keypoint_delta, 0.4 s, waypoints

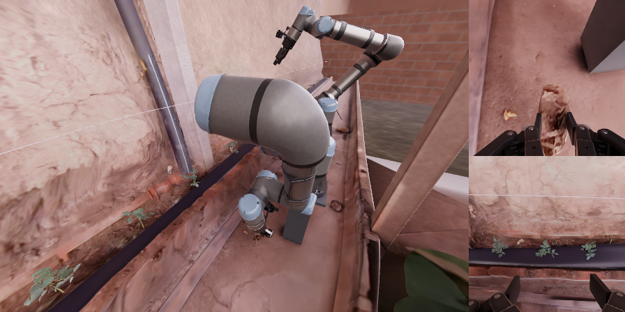R 282 70 1350, -42 88 23, 47 -1 88, 88. L 122 716 531, 23 91 35, 82 0 -57, 36. Camera 690, 0 50 86, 100 0 0

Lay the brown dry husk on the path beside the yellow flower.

L503529499470500520529500480
